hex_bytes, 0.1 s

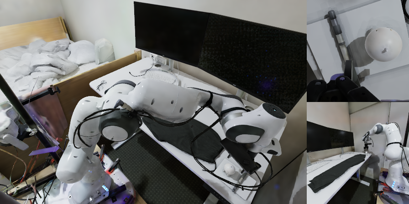R 376 681 344, 1 100 0, -42 0 91, 74. Camera 773, 0 66 75, 100 0 0

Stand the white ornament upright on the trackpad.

80E7FD767800800800297
